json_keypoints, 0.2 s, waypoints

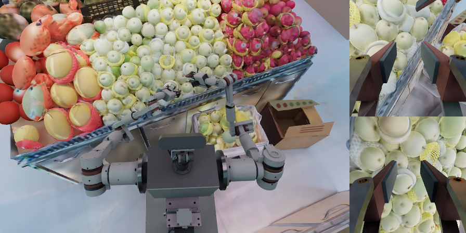R 618 -75 1162, 62 46 -64, 43 48 76, 33. L 537 6 1157, 62 -42 -67, -63 -77 -9, 34. Camera -199 24 2222, 46 0 -89, -3 -100 -2
{"right": {"points": [543.6, -130.5, 1238.4, 606.2, -88.0, 1141.5, 629.2, -62.6, 1182.2]}, "left": {"points": [463.2, 56.0, 1236.6, 520.3, -15.4, 1154.2, 554.1, 26.5, 1159.1]}}

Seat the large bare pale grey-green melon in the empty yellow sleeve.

{"right": {"points": [540.5, -134.9, 1243.7, 604.0, -92.4, 1147.2, 627.2, -66.5, 1189.3]}, "left": {"points": [460.2, 51.7, 1242.3, 516.4, -20.7, 1160.3, 550.9, 20.2, 1165.4]}}
